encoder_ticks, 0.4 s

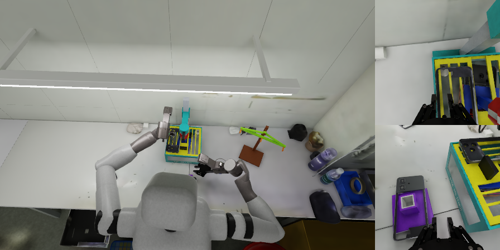R joints 2 46 -17 -116 8 31 58, 350 -97 85, 20 72 -66, 97 -24 3, 20. L joints -66 23 66 -86 -128 41 80, 558 76 146, 49 -6 -87, -9 -100 2, 20. Camera -126 -46 1235, 57 1 -82, 3 -100 1
2066,2571,1860,727,2134,2402,2711,20,1292,2310,2804,1071,587,2509,2953,20

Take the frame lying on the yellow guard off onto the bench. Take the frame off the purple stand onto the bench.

2104,2568,1802,750,2110,2386,2744,19,1217,2329,2907,1061,549,2457,2921,20
